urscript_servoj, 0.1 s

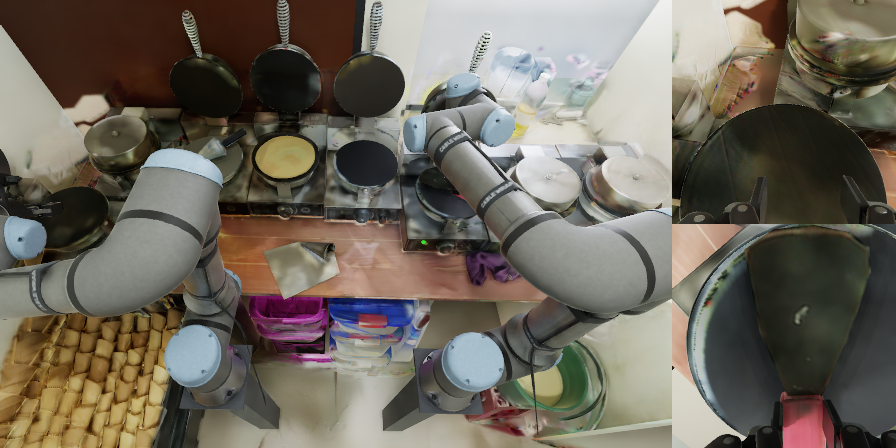R joints -73 -92 -99 -92 80 -38, 472 -350 238, -15 -23 -96, 83 -56 0, 30. L joints -2 -82 -118 -61 46 77, 338 734 280, 71 8 -70, 12 -99 1, 53. Camera -200 3 1018, 57 0 -82, 2 -100 2
servoj([-1.2771, -1.6030, -1.7310, -1.5992, 1.3974, -0.6630]) # right
rq_move(167) # right
servoj([-0.0355, -1.4382, -2.0537, -1.0629, 0.7955, 1.3368]) # left
rq_move(101) # left

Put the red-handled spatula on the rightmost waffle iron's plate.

rq_move(196) # right
servoj([0.1393, -1.5385, -2.0965, -0.9672, 0.7910, 1.4043]) # left
rq_move(102) # left
